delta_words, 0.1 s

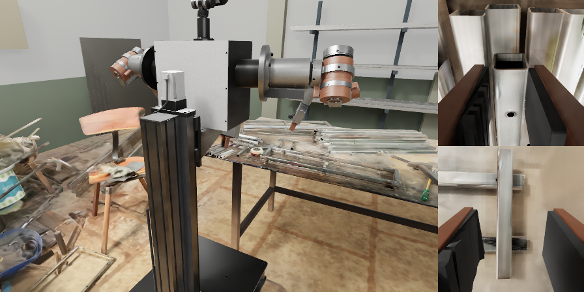R 435 453 1522, -30 92 24, 35 -12 93, 31. L 32 518 1391, -13 98 -15, 74 0 -68, 16. Camera 557, 0 35 94, 100 0 0

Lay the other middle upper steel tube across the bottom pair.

R right 2 up 13 tipaway 0 close 1 L right 0 tipaway 0 close 16
